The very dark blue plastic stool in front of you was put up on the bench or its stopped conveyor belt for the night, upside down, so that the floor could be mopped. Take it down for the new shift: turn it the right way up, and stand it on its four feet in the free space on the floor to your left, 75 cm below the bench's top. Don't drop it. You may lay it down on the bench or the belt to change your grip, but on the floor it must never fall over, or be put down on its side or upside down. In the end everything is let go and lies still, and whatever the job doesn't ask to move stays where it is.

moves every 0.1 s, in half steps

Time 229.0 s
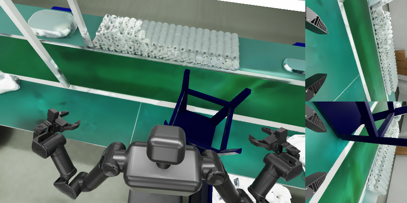C562 R657757338468560574590496542094e622760243 L387758362544559568583503444095e407764265

L522498500508506501500
L544494501516514501500
L574490502528524500500e540528477
L596488501536530499500e550530470
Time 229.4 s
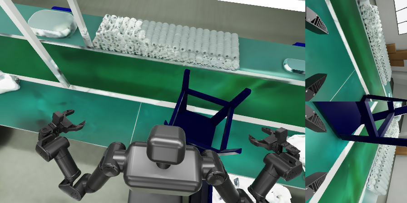C562 R657757338468560574590496542094e622760243 L398756362552548570575513435095e413769263

L603494496536530501500
L602492500536530501500
L604488502538532499500e547524488
L606488500538534499500e535514483
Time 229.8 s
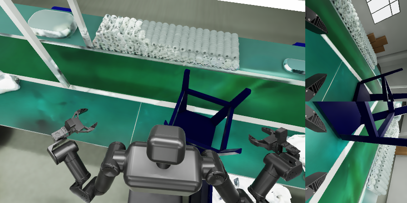C562 R657757338468560574590496542094e622760243 L419754362568529567558534426095e424775260

L605494496534532501500
L604492500536532501500
L606488500538532499500e520512506
L606488500538534499500e508506505
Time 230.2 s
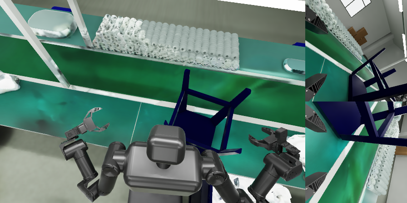C562 R657757338468560574590496542094e622760243 L441751361582513555541555427095e430779261

L605496496534534501500
L604490500536534499500
L606488500536532499500e497512538
L606486500538532499500e485504539
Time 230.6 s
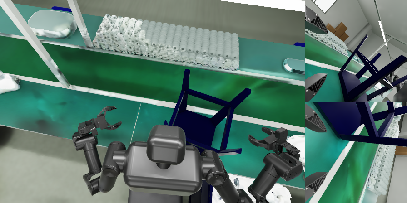C562 R657757338468560574590496542094e622760243 L462749361593501537524573437095e432782268

L605494496536534501500
L604490500536534501500
L604486500538534499500e494508580
L606486500538534499500e489502585
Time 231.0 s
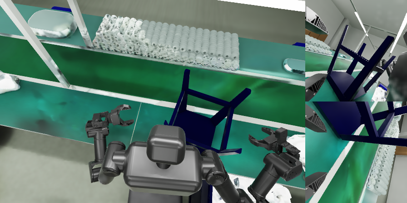C562 R657757338468560574590496542094e622760243 L483747360599495513511589455095e432784282

L606492498536534503500
L604488498538534501500
L604486498540534499500e522494610
L606486500538534499500e519482614
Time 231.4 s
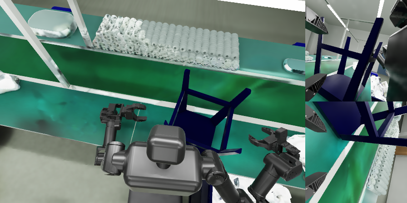C562 R657757338468560574590496542094e622760243 L505745359599495488502598479095e437784301

L590490499532530502500
L578488500528526500500
L562492501522520500500
L550492500518516499500e507474561
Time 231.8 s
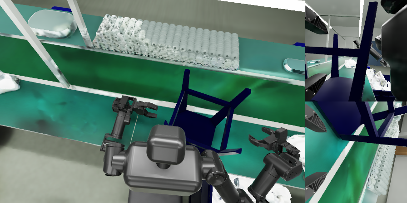C562 R657757338468560574590496542094e622760243 L518744359596499472500600496095e443781317

L526496500510508501500e489480535
L506502502
hold
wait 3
L523498488
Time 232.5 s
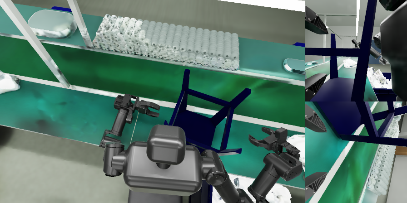C562 R657757338468560574590496542094e622760243 L522744359595501469499600501095e443779321

L548498478500498500500
L569494467
L577494466500496498500e536518479
L571494469500498498484e519510487
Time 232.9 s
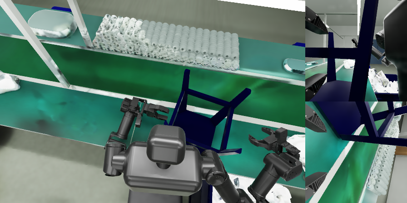C562 R657757338468560574590496542094e622760243 L536743354596501471499600501094e450782317

L556498476500500500484
L541498483500502498467
L531498486500502498474
L516500495498500500460e483496507
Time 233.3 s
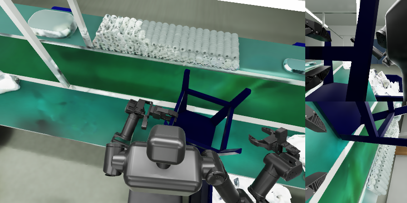C562 R657757338468560574590496542094e622760243 L543743351596501471499600501065e454783317

L504498496498500500460e475494508
L498502500502500502460
L502500498502500500460
L500500500500500500472
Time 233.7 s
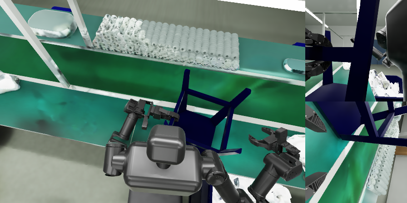C562 R657757338468560574590496542094e622760243 L544743351596500471500600500028e451782318

L500500500500500500473
L500500500500500500473
L500500500500500500473
L500500500
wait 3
L501488508498500504490
L501474514497500510490
L501454518497498518490e454464551
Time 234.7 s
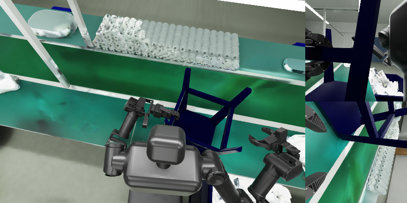C562 R657757338468560574590496542094e622760243 L545741353596506472493600498028e449780321

L497438516498498520490e447452562
L495424518504496524490
L498416520506496529490
L496410530508492529490
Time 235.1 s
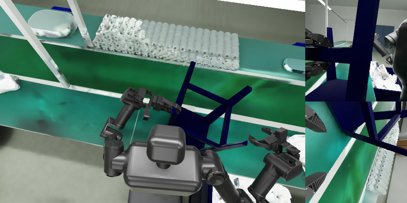C562 R657757338468560574590496542094e622760243 L544729358593527475472596497027e442768335

L495408540508488529490
L492412552506484525490e490404577
L493412560506482523490e491398569
L490426573507480519490
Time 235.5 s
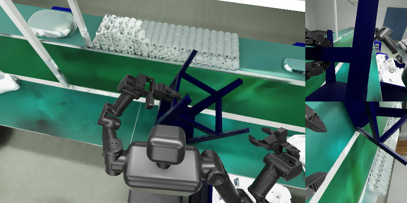C562 R657757338468560574590496542094e622760243 L542715370587547487452588495028e441751349

L492438582505478514490
L491458590502472506490
L491468590502468500490e485458513
L492476584500466498490e481470507
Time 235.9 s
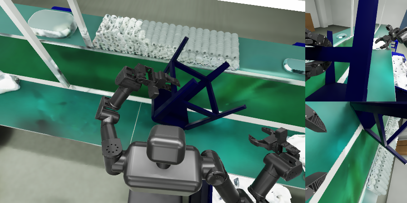C562 R657757338468560574590496542094e622760243 L540711388584554506448584484028e440742354

L490478579502466498490
L490480573502466496490
L491482571502464496490
L491488566502466496490
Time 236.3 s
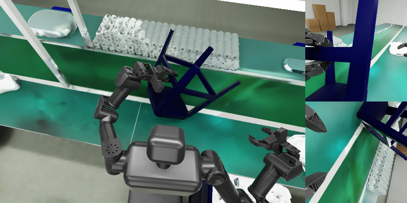C562 R657757338468560574590496542094e622760243 L538711404579555527453583470028e439739354

L491490562502466496490
L492492552502472496490
L493490540504478494490
L499484518504488494490
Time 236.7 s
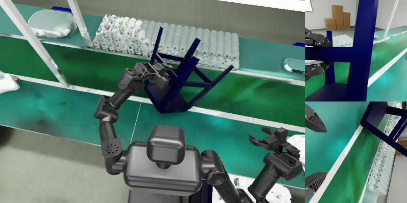C562 R657757338468560574590496542094e622760243 L536714414573555540459583462028e439740354

L502482504504498496490
L502482498504500496490
L500480502504500496490
L500480500506500496490
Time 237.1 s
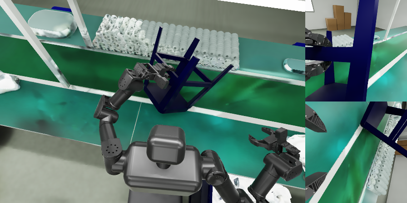C562 R657757338468560574590496542094e622760243 L536714414573555541459583461028e439740354

L500480502504500496490
L500480502504500496490
L498486502
L500492500
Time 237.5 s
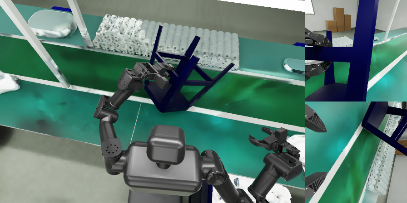C562 R657757338468560574590496542094e622760243 L536712414574553542460584463028e439739354

hold
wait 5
L497504510500492498490
L494510522500484496490
L490524527502474494490
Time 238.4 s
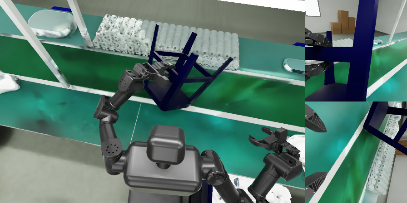C562 R657757338468560574590496542094e622760243 L535711418571550549467586461028e439741354

L488536525500468494490
L483534509501468490490
L481528493501470486490
L467520483501470482490
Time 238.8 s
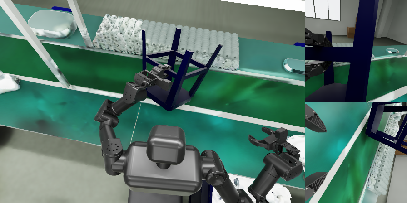C562 R657757338468560574590496542094e622760243 L530716420562543566485588456028e438748350

L455516481500472480490
L443514484498474478490
L437512487496476476490
L424512492492476473490
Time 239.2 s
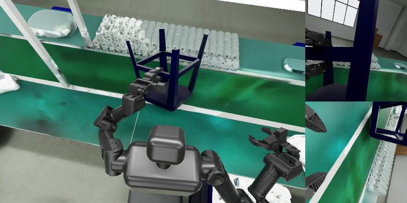C562 R657757338468560574590496542094e622760243 L517717418555535576509588453028e436756344

L420514496492476473490
L412518499490478471490
L408520499490480471490e490554445
L402526499488482469490e495556437
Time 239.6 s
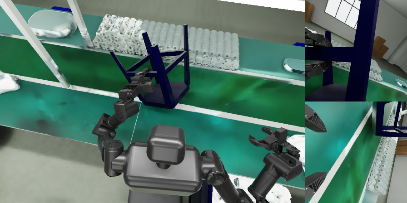C562 R657757338468560574590496542094e622760243 L502718418550529582531582452028e433764336

L402532499488482467490
L400540496488484467490
L400544494488486467490
L400550494488488467490
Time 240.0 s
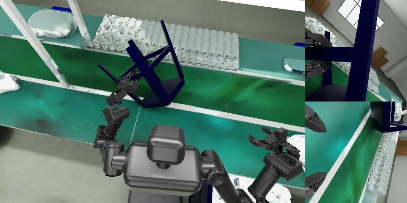C562 R657757338468560574590496542094e622760243 L479723418546521586558567453028e434776320

L402554495488490469490
L404562495488492469490
L406566497488494469490
L408574499486494467490e511522437
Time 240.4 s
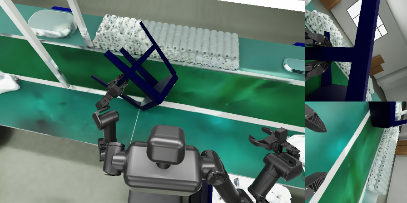C562 R657757338468560574590496542094e622760243 L459732417545515588574548454028e441784307

L412576499486496467490e500516442
L418580500488498471490
L422584500488498469490
L434580501488500473490e493504465
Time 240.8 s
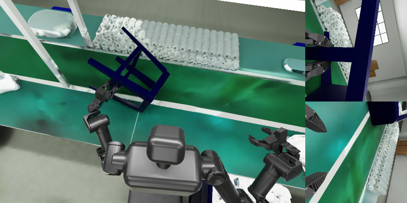C562 R657757338468560574590496542094e622760243 L441745418545510589584528454028e443787299

L448572500488500477490e475500466
L464562499489502483490
L474556500491504485490
L486544499493504489490e477496480
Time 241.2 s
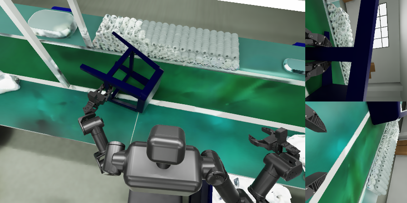C562 R657757338468560574590496542094e622760243 L432754419545508589588514454028e440786296

L492536499495504492490e470494476
L502524496496506498490
L508520497496504500490
L512516497
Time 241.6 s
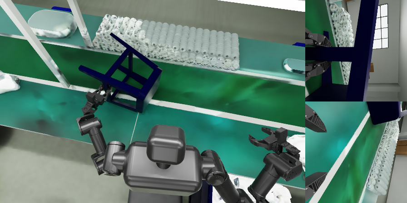C562 R657757338468560574590496542094e622760243 L430756419546507589588512454028e437786293

L512516497
L512516497496504502490
L512516497496504502490
L510516497
L510514497
L510514497
L510514497496504500532
L510514497496504500532
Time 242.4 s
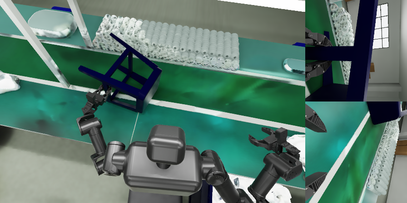C562 R657757338468560574590496542094e622760243 L431757418546508588588512453038e436786293

L510512499496504498528
L504504500500502500512
hold
hold
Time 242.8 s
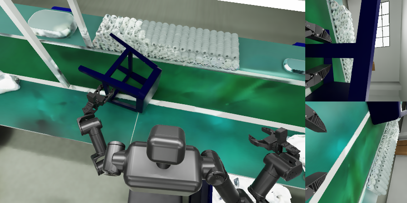C562 R657757338468560574590496542094e622760243 L432758418547508588587512452058e436786293

hold
hold
L488498477500500500536
L475496454500500500536
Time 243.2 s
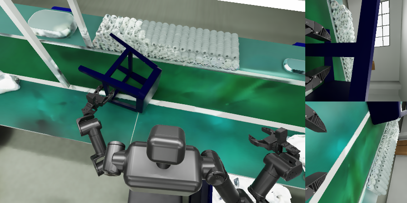C562 R657757338468560574590496542094e622760243 L431758415548508587587512451074e437786290

L486502421500498500528
L510510398500498498512e510498390
L555524412e521494379
L587538432498502502500
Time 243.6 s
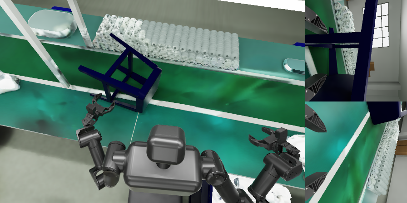C562 R657757338468560574590496542094e622760243 L436760399547508588587512452095e440785271

L615538443
L612536446
L614536447e526464400
L614536447500504498500e506454400
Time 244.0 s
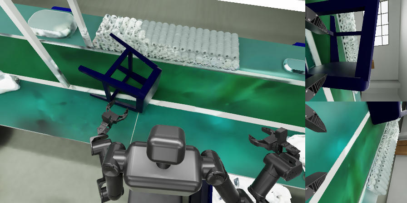C562 R657757338468560574590496542094e622760243 L458767389548507588587512452095e450781254

L604538450498506498500
L589530459
L569520467e483468457
L554516474500504498500e464470467
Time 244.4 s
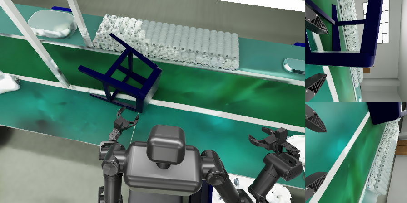C562 R657757338468560574590496542094e622760243 L475773381549507587586511450095e450775242

L531510484
L510504495
hold
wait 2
L511500519
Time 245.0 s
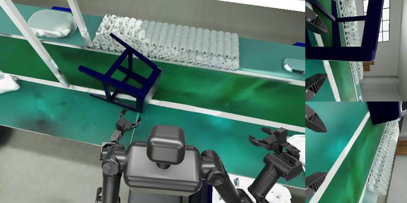C562 R657757338468560574590496542094e622760243 L477774380550507586585511449095e447774242

L525502540
L538500559e459534565
L543500567e448534578
L540502557500504502494
